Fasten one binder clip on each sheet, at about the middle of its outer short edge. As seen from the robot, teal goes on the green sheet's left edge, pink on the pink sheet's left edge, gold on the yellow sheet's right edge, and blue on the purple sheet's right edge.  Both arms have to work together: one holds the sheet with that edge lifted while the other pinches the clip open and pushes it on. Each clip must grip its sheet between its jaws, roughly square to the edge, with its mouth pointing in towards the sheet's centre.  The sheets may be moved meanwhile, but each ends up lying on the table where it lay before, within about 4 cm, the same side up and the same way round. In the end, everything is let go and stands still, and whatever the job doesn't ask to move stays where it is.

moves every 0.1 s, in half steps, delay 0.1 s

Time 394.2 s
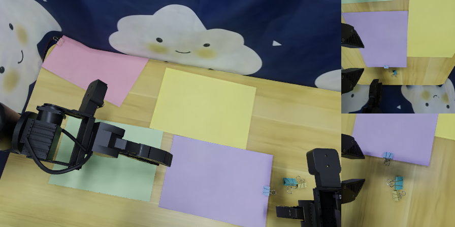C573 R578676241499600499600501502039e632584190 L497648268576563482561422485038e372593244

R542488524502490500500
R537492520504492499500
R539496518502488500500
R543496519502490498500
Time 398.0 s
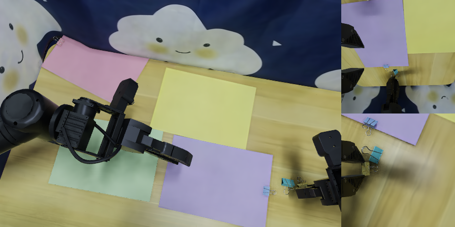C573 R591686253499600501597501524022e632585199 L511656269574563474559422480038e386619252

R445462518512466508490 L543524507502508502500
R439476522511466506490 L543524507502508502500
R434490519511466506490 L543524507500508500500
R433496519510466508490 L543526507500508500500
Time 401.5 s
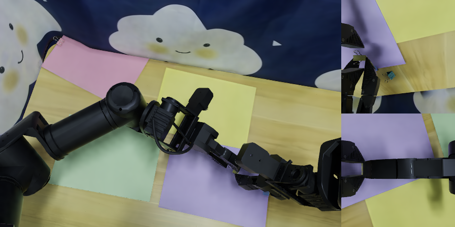C573 R548682265475596514551500586023e628589219 L543679267566564462555423467038e423639265

L503504495498500500487
L501502496498500498487
L502502498498500498484
L500502498498500500490
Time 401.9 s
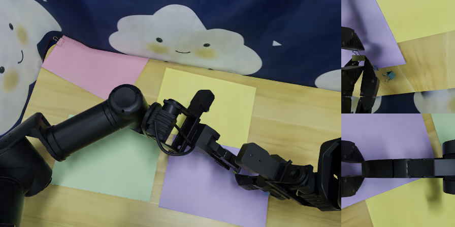C573 R548682265475596514551500586023e628589219 L544679267567564461555423468027e424639264

L500500498500500500488
L502498498500500500489
L501498496500500500491
L501498496498500500493
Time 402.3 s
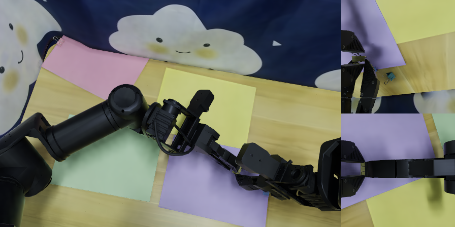C573 R548682265475596514551500586023e628589219 L544679267567564462555423468018e424639264

R498498500502500502517
R500498498502500500517
R503502495500500500513
R503504495498500500505
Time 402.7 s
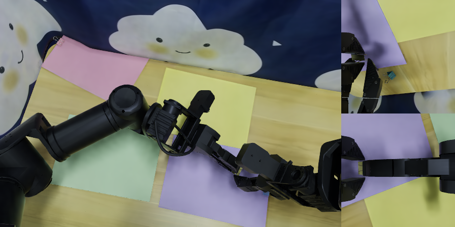C573 R548681265474595515551500586038e628589217 L544679267566564461555423468016e423639264

R518494490 L486488509
R533482481 L473476516
R543474492500508498490 L462464533
R543472507499516496490 L458458540
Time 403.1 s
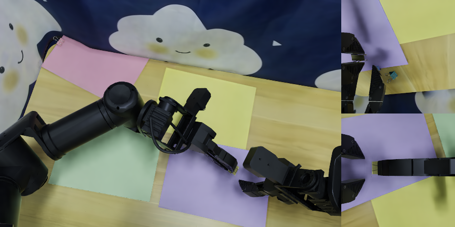C573 R553678262475596514554502584034e630587214 L538674269566564460555423469016e419636265

R531478522497528497492 L458460550504496499500
R524486534493536497500 L458462552504492501500
R514492538493538495500 L461464554502492502500
R509494541493538495500 L463466555502494500500
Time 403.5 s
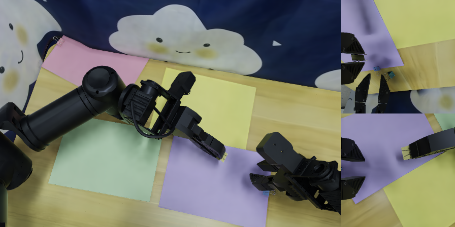C573 R558675267482597515574504568029e629586216 L530667278567564463557423470016e413631268

R504498536491536498500 L462470562502494502500
R506500538491538498500 L461470564502492502500
R506502536491538496500 L463470563504492501500
R506502536493538495500 L462470562502492502500
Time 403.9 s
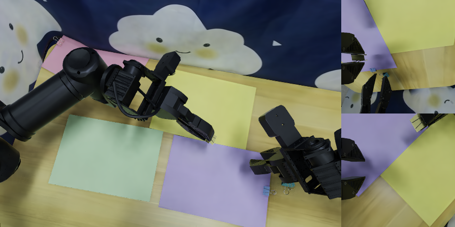C573 R559675274487598513588505547029e627587222 L523662288568565466559424472016e410626270

R503504534493538495500e487516525 L462470562502492502500
R503504534491538496500e487518525 L463472563502492502500
R497508531491538498500 L465472563502494502500
R499508533491538498500 L463472565502494502500
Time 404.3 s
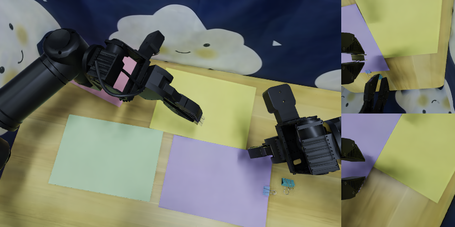C573 R559675282494599510598505517029e624589228 L515656301569566469560425474016e408620273

R501510531491536498500 L463474563502492502500
R501512531491536496500 L462474562502492502500
R498514529491538496500 L462474560502494502500
R498516527491538498500 L462474562500492502500
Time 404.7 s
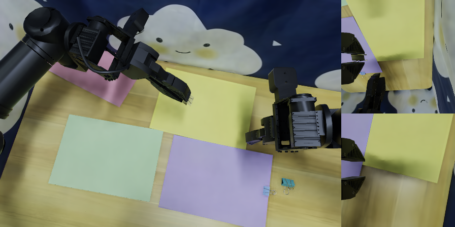C573 R559677287498600505600503493029e621591232 L508652311569566472562425476016e408616276

R499512515494522499500 L478484540
R500516508495518497500 L481486533
R500518508495522497500 L479484533502498502500
R499520506494522499500 L478480540502494502500e495466513
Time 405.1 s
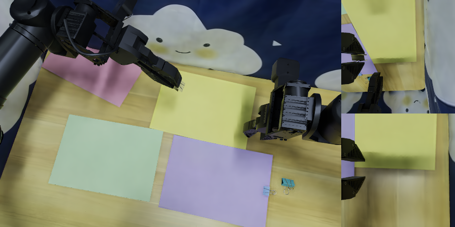C573 R559679290499600502597501475029e619593236 L503649318570567475563426477016e408611278

R501514504496514499500 L487486523e492468510
R500508500 L484492520
R500504498 L488492519
Re499486504 L490490519500496500500
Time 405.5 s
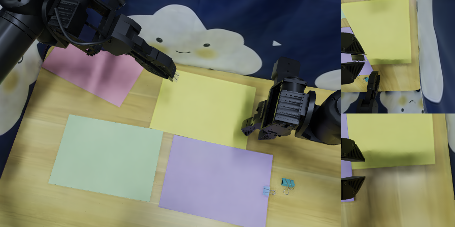C573 R559681291500600500595500469029e618594237 L501646323570567476564426479015e408607280

Re499484506 L491490516
L489492515e495478505
L491492514e495474507
L489494517
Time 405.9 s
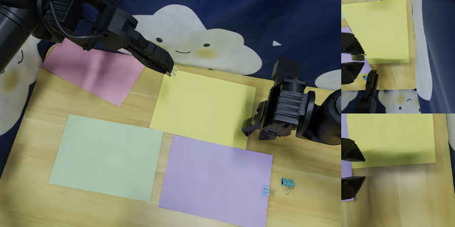C573 R559681291500600500595500469029e618592237 L499645325570567476564426479015e408605281

L491496514
L495496507
L499498504e491492498
hold
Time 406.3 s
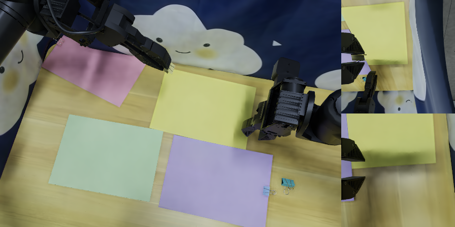C573 R559681291500600500595500469029e618592237 L498645326570567476564426480015e409603282

L497498505
L498498502
L498498502
hold
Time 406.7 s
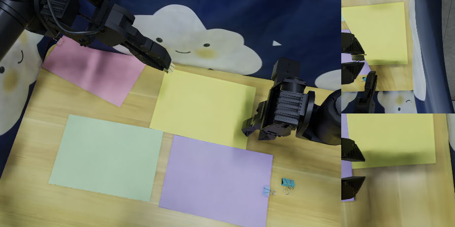C573 R559681291500600500595500469029e617593238 L498645326570567476564426479015e409602282

hold
R494522501500494500500
R489546505500488500500
R494554501498490498500
R500548498498494498500
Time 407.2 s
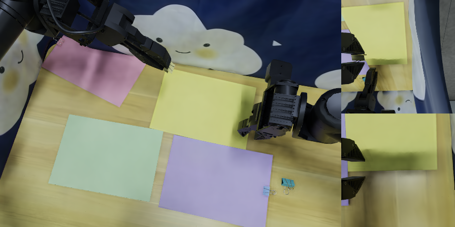C573 R557687292500600500597500475029e616594239 L498644326570567477564426479015e408601282

R504534499 Le489486498
R503526497 Le489484498
R504514499500500500471
R503508497500500500471
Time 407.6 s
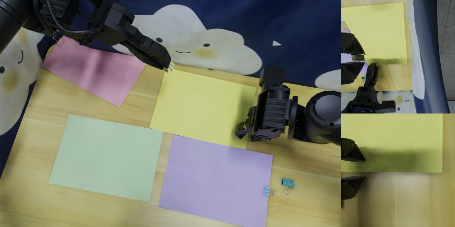C573 R556692292499600500597501476015e614596241 L498644326570568477564426479015e408600282

R506504499500502498480
R506504499500502498493
R504504499500500498492 Le489486498
R503502497500500500492 Le489484498
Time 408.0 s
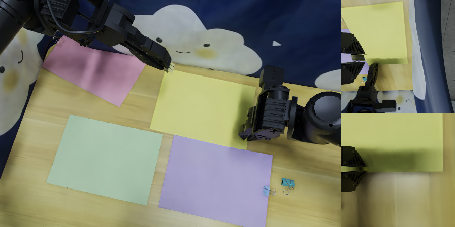C573 R557693292500600500597500476009e615596240 L498644326570567476564426479015e408599283

R500474500501502504492
R496446501502502508492
R490424510504506507492
R487422513504508507492
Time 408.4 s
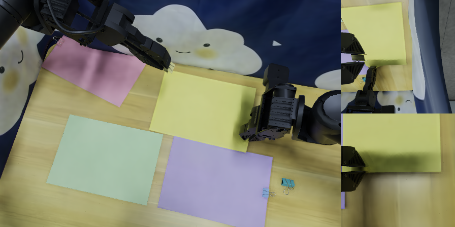C573 R555683291495600500596504473009e617593238 L498644326570567477564426479015e407598283

R482424512504508509492
R473428516506506509492 Le491486498
R463432518506504507493 Le491484498
R459434517504502507492
